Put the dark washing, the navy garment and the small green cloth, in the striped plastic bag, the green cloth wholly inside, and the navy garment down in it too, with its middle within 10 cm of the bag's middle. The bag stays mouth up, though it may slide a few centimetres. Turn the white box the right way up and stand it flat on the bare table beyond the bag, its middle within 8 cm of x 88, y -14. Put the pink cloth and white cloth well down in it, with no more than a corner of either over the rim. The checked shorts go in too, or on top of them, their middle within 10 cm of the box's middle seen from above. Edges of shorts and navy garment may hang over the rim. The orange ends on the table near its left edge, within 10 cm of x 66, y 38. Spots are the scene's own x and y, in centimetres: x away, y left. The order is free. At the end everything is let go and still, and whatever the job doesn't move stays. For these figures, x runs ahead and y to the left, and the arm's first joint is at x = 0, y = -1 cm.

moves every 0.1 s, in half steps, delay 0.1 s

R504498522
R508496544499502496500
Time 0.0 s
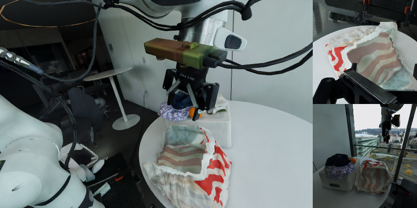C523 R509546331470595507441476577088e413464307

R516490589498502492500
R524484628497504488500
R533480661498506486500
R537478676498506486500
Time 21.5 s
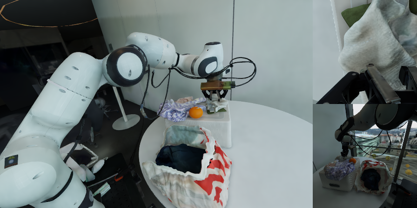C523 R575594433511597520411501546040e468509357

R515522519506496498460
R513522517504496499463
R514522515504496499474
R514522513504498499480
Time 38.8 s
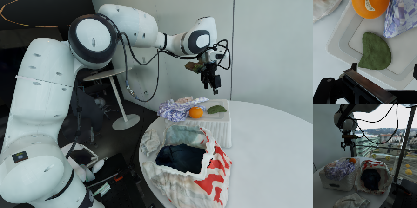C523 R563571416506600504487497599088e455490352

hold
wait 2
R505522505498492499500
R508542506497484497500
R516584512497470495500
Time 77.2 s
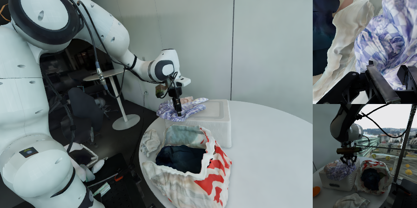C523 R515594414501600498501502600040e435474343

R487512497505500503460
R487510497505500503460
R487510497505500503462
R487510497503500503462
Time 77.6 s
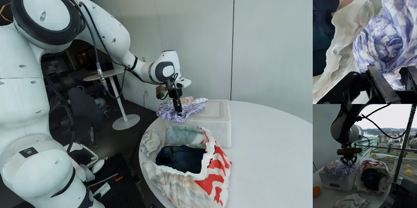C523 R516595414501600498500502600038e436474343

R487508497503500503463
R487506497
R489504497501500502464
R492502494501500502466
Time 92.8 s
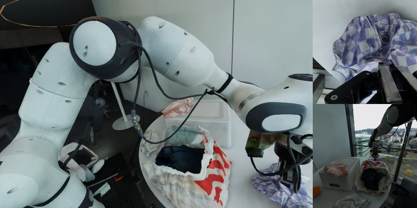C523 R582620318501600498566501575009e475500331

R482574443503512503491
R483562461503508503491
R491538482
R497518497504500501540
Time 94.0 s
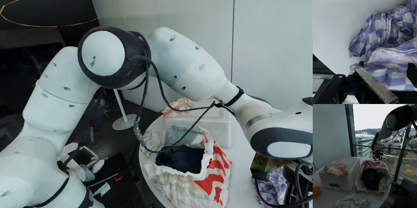C523 R580630309500600500571500570070e479504328

R492506502501498502515
R488510501499498504513
R488510501
hold
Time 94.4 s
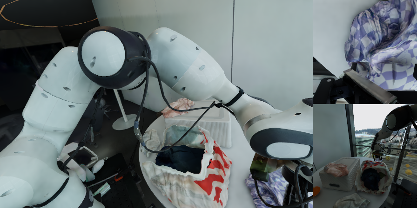C523 R580631309500600500571500571088e479505328

R503490495
R505486497
R505486497
R503488495
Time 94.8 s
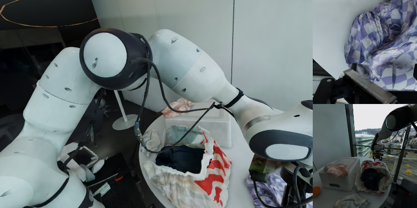C523 R579632310499600500571500571088e479505328

R501490496
R497492497
R495494497
R496498499
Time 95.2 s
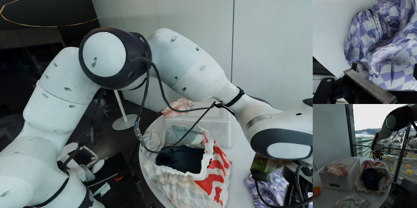C523 R580631309500600500571500571088e479505328

hold
hold
hold
hold
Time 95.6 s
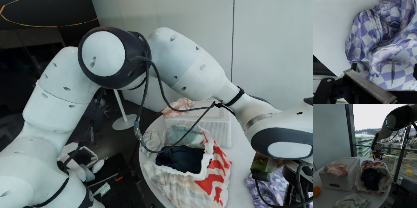C523 R580630309499600500570501571088e479505328

hold
R500478500
R500454500
R499406502
R497364505
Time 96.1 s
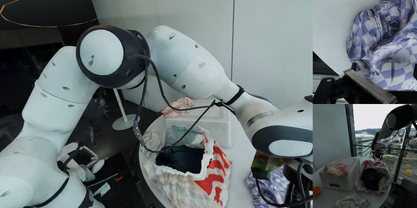C523 R580628309499600500571501571088e477503328

R491332513
R487316520
R480314526
R476318527
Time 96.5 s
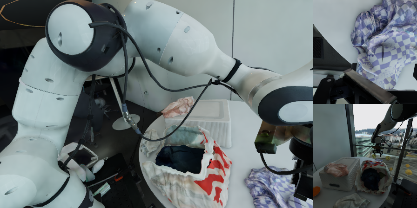C523 R580604309499600499571501571088e470493327

R471326539502496499500
R468332550501490498500
R462348574499480498500
R454360597499470498500
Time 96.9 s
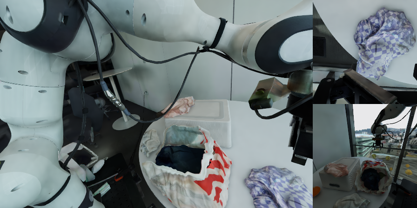C523 R576577314499600500569501573088e460482326

R447390624500458500500
R439412643500450500500
R435444658502440499500
R430468664502434499500
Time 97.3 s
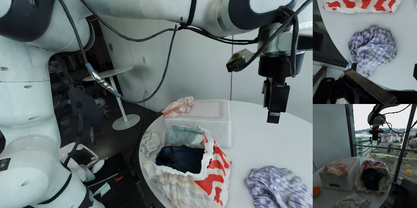C523 R569558332499600499554502584088e450476326

R426484665502430499500
R424490665502428499500
R424490663502428499500
R424486663504426499500
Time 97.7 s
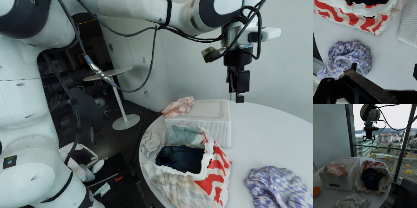C523 R559555357499600498524502597088e443473328

R426486663504426499500
R426484663502426499500
R428486662502428499500
R432484663502428499500
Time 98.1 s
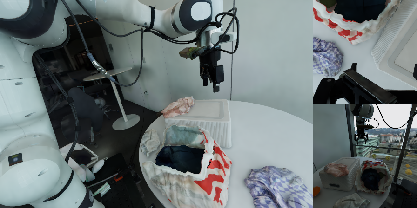C523 R547552382499600499489501599088e439472332

R437482664502428499500
R442482667501428498500
R446486670499428498500
R449490673499428498500
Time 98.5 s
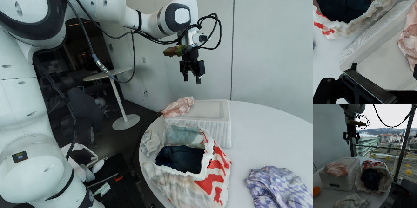C523 R534549406500600500456500590088e437472336

R456494667500430500500
R462496659500434500500
R478500626500448500500
R490502600500460500500
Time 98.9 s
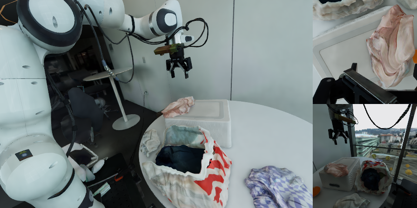C523 R524546428500600500430500571088e438476344

R503504564500474500500
R511504541502482499500
R513504525502488499500
R512504520502492499500
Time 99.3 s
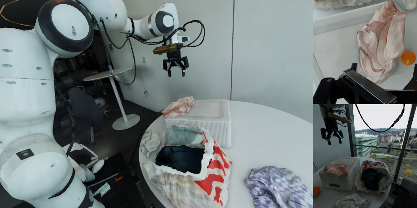C523 R523546436500600499423501563088e441479349

R509506518502492499500
R509506518502492499500
R507508517
R506506513
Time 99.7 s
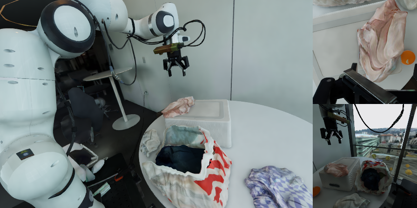C523 R523546437501600499421501561088e441480350

R503504510
R500500506
R497498503
R496498501
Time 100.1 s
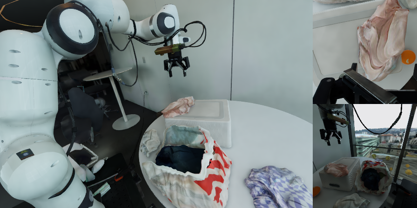C523 R524547438501600499420501560088e442481351

hold
hold
hold
hold
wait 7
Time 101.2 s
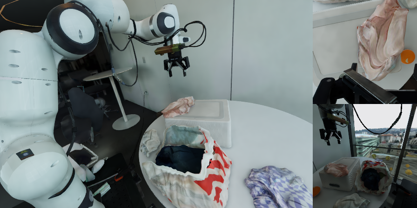C523 R524547439501600500420501560088e442481351

hold
R500518500500500500460
R502536501500500500460
R508576506500500500460
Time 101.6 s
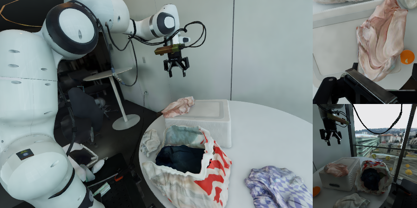C523 R524548438500600500420500560080e442481351

R513608511500498500468
R516640514500498500478
R521660517500496500489
R521662517
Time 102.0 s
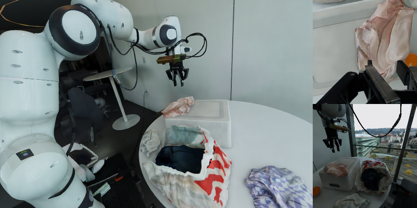C523 R524562439499600499420500560042e443482352

R521654517
R516626514
R514600513
R511578511
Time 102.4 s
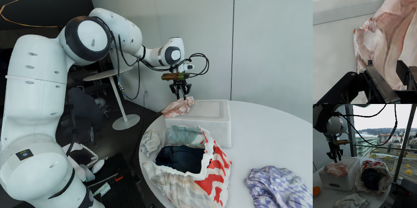C523 R526584440499600499420500560042e446487356

R511568511
R511558510
R511552510
R509536510
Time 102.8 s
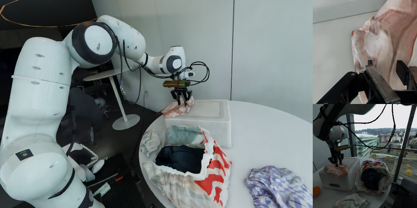C523 R526593440499600499420500560042e448489358

R507530511
R506530509501496498460
R506528509501496498460
R505528509502496499462
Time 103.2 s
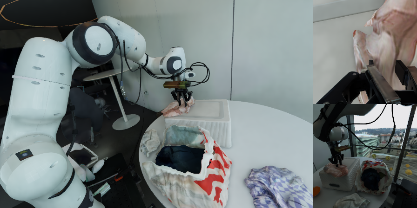C523 R527593440500600500420500560034e448489358

R502530506500496500472
R500532506500496500474
R500532506500496500474
R500532506500496500474
R500530506
R500530506
R500530506
R500530506
R500530506
R500530506
R500530506
R500530506
R500530506
R500530506
R502530506
R502530506
R500508506
R502484506
R502436501
R505388497
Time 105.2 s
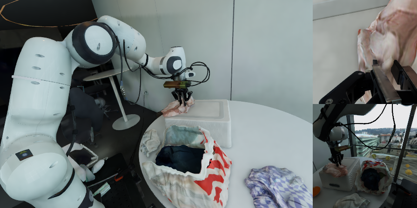C523 R527593441500600500420500560027e448488357

R512346482499496498490
R521322470501496498490
R526326458
R530340450501498496490
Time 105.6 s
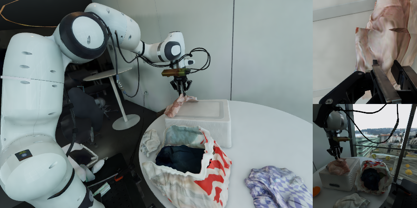C523 R528572439501600502420499559027e445484353

R528382459
R523418471
R516458483
R513484494495496497490
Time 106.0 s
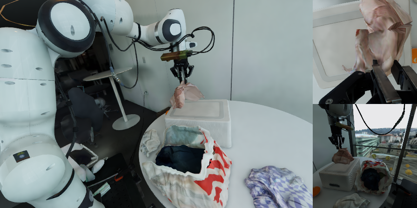C523 R531553433502600505420499560027e443479347

R512496499495496497490
R510498499495496497490
R510498499
R510498499
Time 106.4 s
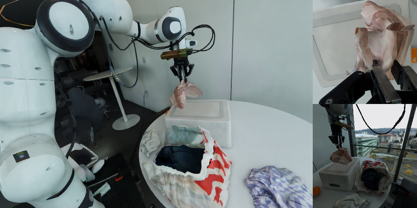C523 R531552433502600505419499559027e443479347

R510498499
R510500499
R511500501
R507502502
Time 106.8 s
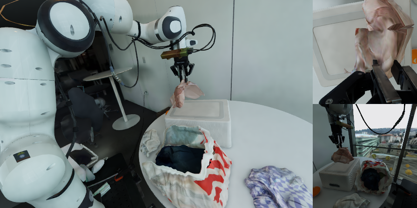C523 R532552433503600504419500558026e443479347

R504502501
hold
hold
hold
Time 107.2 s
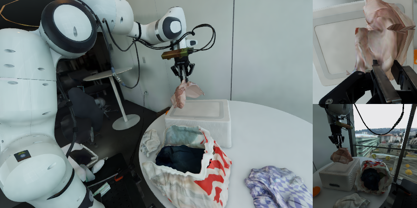C523 R532552433503600502419501558026e443480348

hold
hold
hold
hold
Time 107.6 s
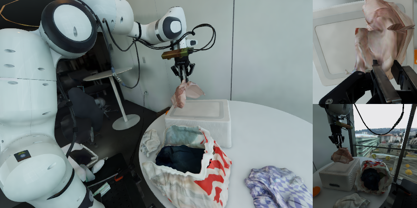C523 R533552433504600502419501558026e443480348

hold
hold
hold
hold
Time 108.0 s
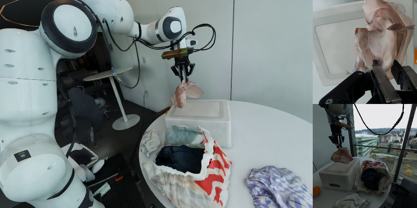C523 R533552433504600502419501558026e443480348

hold
hold
hold
hold
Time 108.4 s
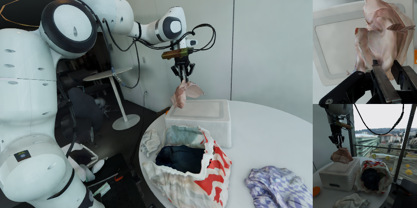C523 R533552433504600502419501558026e443480348

hold
hold
hold
hold
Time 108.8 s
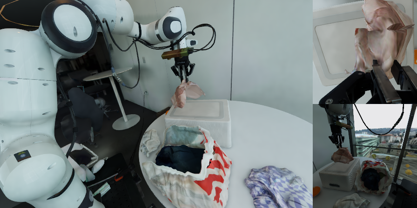C523 R533552433504600502419501558026e443480348

hold
hold
hold
hold
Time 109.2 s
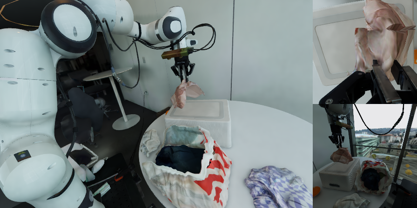C523 R533552433504600503419501558026e443480348

hold
hold
hold
hold
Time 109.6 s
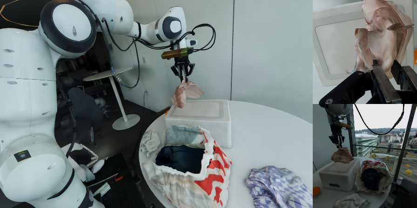C523 R532552433503600502419501558026e443480348

hold
hold
hold
hold
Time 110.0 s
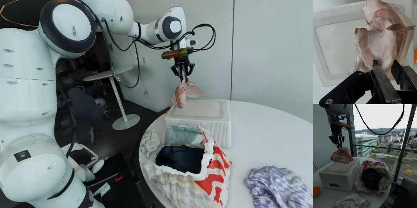C523 R532552433503600502419501558026e443480348

hold
hold
hold
hold
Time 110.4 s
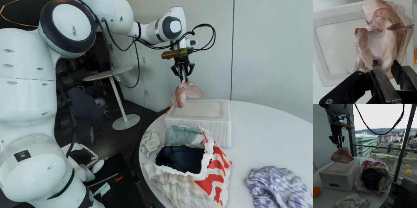C523 R532552433503600502419501558026e443480348

hold
hold
hold
hold
